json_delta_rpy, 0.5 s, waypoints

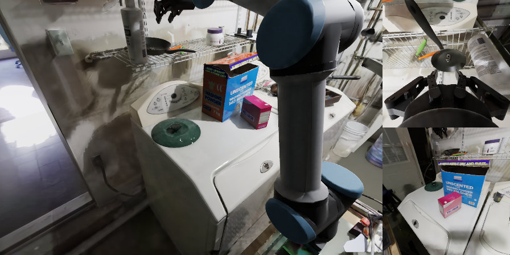R 788 48 474, 69 0 -72, 0 100 0, 50. Camera -19 522 557, 64 -50 -58, -61 -79 1

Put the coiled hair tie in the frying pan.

{"done": true}
